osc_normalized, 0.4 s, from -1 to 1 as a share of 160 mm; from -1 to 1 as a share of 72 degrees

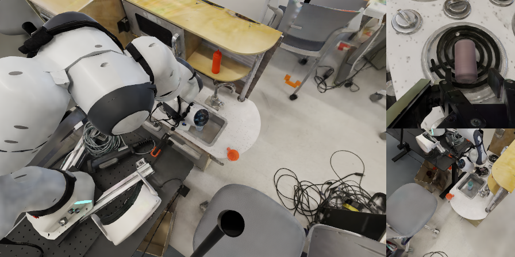R 548 10 35, 22 66 -72, 95 -30 1, 50. Camera 224 -361 888, 30 23 -92, 60 -80 0

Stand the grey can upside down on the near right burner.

[0.001, 0.007, 0.001, 0.000, 0.000, -0.002, -0.14]
